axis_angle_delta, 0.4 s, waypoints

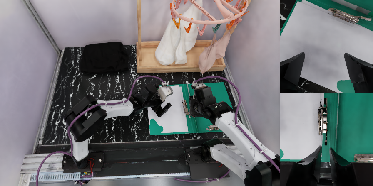R 210 -260 96, 52 1 -86, 1 -100 -1, 18. L 276 -112 70, 32 -77 -55, -92 -40 2, 91. Camera -104 20 899, 48 -1 -88, -4 -100 -1

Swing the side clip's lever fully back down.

right position: 0.2 -0.2 -0.1; rotation: -0.70 -0.32 -0.64 0.8; gripper: 1.8
left position: 0.1 -1.6 1.7; rotation: -0.77 -0.58 -0.27 3.5; gripper: 9.1
